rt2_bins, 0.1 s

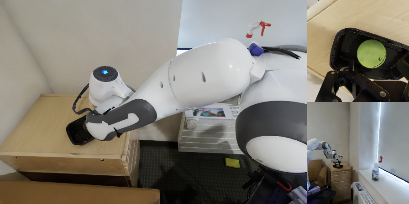R 804 256 26, 37 12 -92, -30 95 0, 88. Camera 299 371 605, 53 -47 -70, -67 -75 0

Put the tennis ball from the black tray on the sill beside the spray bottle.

0 129 128 123 128 128 128 1
